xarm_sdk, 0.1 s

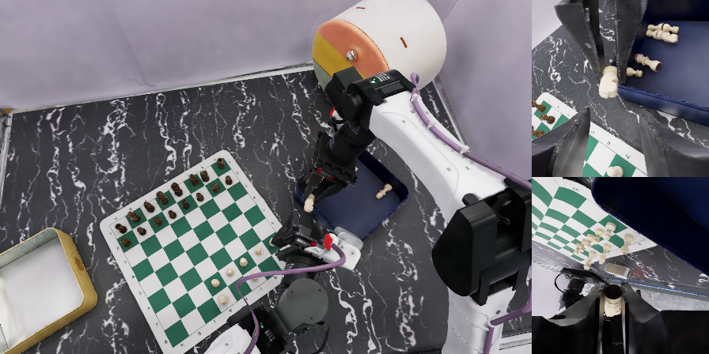R 365 -130 121, -14 43 -89, -48 -82 -32, 15. L 308 -104 127, 88 -46 -15, -48 -79 -39, 46. Camera 144 2 754, 39 -7 -92, -18 -98 0
right.set_servo_cartesian([365.3, -129.9, 120.6, -160.4, 18.8, -23.6])
right.set_gripper_position(140)
left.set_servo_cartesian([308.3, -104.3, 126.9, -111.0, -65.4, -98.4])
left.set_gripper_position(419)

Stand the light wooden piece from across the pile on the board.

right.set_servo_cartesian([362.5, -125.1, 125.3, -158.7, 19.9, -22.1])
right.set_gripper_position(0)
left.set_servo_cartesian([323.1, -110.6, 142.6, -103.4, -69.2, -105.3])
left.set_gripper_position(442)
